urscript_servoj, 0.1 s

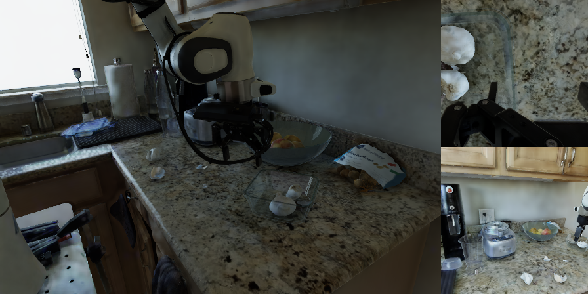R joints 23 15 -20 -137 16 155 -34, 521 19 107, 8 0 -100, -42 91 -3, 87. Camera 118 -491 405, 52 78 -36, 82 -57 -6
servoj([0.4025, 0.2541, -0.3408, -2.3855, 0.2754, 2.7051, -0.5995])
rq_move(1)

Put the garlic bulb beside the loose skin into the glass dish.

servoj([0.4983, 0.2355, -0.3499, -2.4035, 0.2148, 2.6947, -0.4255])
